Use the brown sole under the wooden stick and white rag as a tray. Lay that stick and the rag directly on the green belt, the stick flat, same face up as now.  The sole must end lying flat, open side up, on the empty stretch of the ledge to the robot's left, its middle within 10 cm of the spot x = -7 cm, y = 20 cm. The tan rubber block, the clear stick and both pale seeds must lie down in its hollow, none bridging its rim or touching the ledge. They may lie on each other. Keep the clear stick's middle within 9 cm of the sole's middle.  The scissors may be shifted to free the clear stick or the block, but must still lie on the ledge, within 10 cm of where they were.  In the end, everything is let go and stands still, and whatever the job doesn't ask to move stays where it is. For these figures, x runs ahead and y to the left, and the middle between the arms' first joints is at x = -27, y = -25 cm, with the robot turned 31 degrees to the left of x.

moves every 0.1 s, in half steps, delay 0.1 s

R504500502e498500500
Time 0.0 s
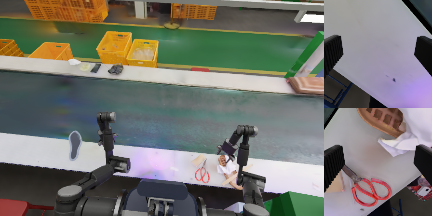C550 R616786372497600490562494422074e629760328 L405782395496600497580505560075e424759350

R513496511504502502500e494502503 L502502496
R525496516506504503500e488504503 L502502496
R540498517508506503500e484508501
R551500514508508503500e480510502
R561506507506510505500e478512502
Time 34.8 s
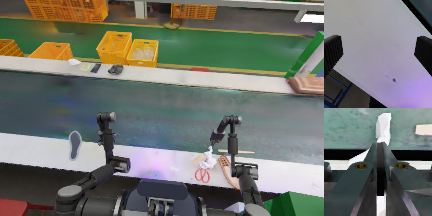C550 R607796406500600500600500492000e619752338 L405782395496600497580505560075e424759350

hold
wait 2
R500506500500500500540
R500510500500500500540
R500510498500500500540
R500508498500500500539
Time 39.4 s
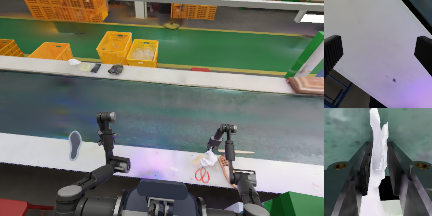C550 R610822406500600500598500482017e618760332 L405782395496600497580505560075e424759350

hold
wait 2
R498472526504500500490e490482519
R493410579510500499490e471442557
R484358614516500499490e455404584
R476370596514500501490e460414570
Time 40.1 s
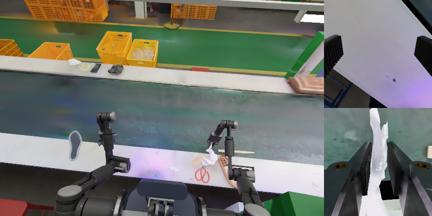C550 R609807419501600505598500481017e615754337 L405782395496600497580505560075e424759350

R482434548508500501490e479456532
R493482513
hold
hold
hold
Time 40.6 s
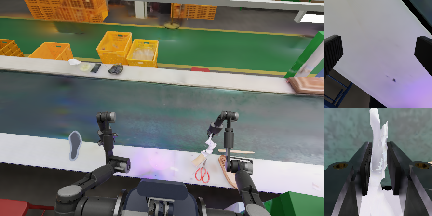C550 R607798426501600509598501481017e611745344 L405782395496600497580505560075e424759350

hold
hold
R499504508e498498502
R499516530506500499490e494496503
R495532555512500499490e488498503
R490546571516500499490e484496503
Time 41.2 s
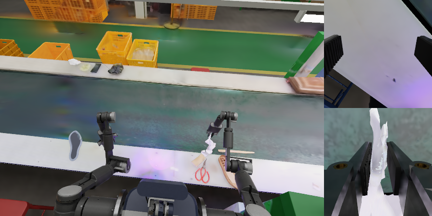C550 R607801430501599512598501481017e610745345 L405782395496600497580505560075e424759350

R487554581518500500490e480496506
R487556581518500498490e478492506
R484552574518498498490e480492506
R483546564516498499490e482494506
R486536547512500499490e484494505
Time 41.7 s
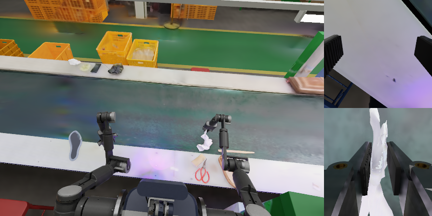C550 R605814451503596530598503482017e606744346 L405782395496600497580505560075e424759350

R490522525506500499490e490496503
R495508508e496500500
hold
hold
hold
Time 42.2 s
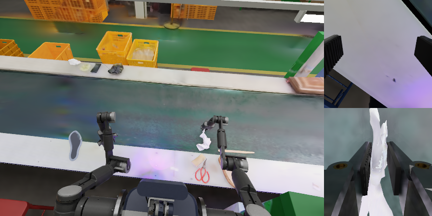C550 R603818456503594533598503482017e604743347 L405782395496600497580505560075e424759350

hold
R500500500500500500540
R500500500500500500540
R500500500500500500540
R500500500500500500526
R500500500500500500513
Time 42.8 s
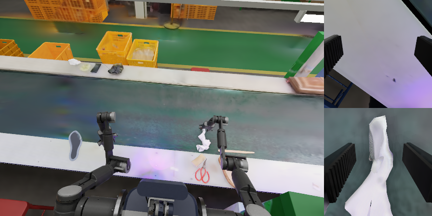C550 R603818456503594533598503482058e604743347 L405782395496600497580505560075e424759350

R500500500500500500507
hold
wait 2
R500488500
R500476500
R500482502
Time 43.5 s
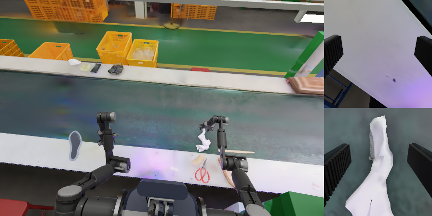C550 R603816456503594533598503482062e604743347 L405782395496600497580505560075e424759350

R500482502
R500476500
R500482502
R502482502
R502476500
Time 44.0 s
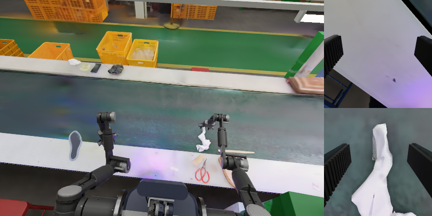C550 R603812456503594533598503482062e604742347 L405782395496600497580505560075e424759350

R502482502
R500494502
hold
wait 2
R500500498500498500500e502506498
R497498494500492498500e504508496
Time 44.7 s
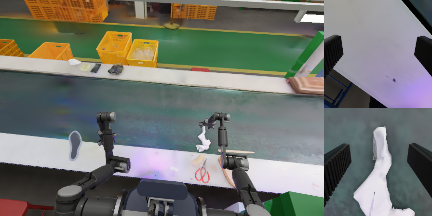C550 R603809456503594534598503482062e604741348 L405782395496600497580505560075e424759350

R495496490500486496500e505510494
R493494485497478494500e507512493
R490492479497472492500e509514491
R488492473497466490500e511518489
R483492467497460488500e513520487
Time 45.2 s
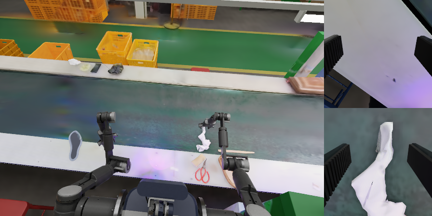C550 R600806452501595533600497505063e606744346 L405782395496600497580505560075e424759350

R479492462495454488500e513522485
R476492454495448486500e515522485
R472492448495444486500e516526481
R469494440495440486500e518526480
R466496433495438486500e518526478
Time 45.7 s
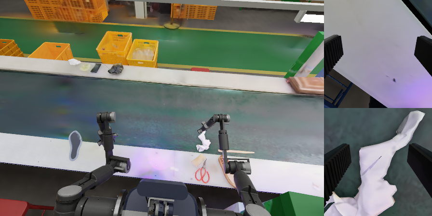C550 R593804441497596528587488548063e609749342 L405782395496600497580505560075e424759350

R467498424493434485500e518526476
R467500419493432485500e518526478
R465502415493430487500e520526476
R466506409493428487500e520526476
R470506406493430487500e518524476
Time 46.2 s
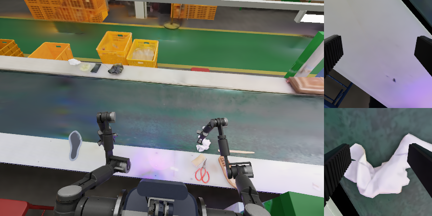C550 R583803420494598519538485591063e614755337 L405782395496600497580505560075e424759350

R476506404491432489500e518522476
R478506406491434489500e516520479
R482506407491436491500e516518479
R486508411491440491500e514516479
R493508418491446493500e512516481
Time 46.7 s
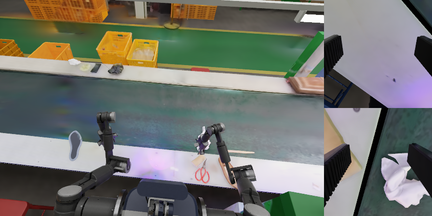C550 R577804394496600507470492595063e618760331 L405782395496600497580505560075e424759350

R494506426491452493500e513512483
R497504436494460495500e511510485
R498502448496466496500e509510487
R501504462496476496500e505508490
R500502478496486498500e504504496
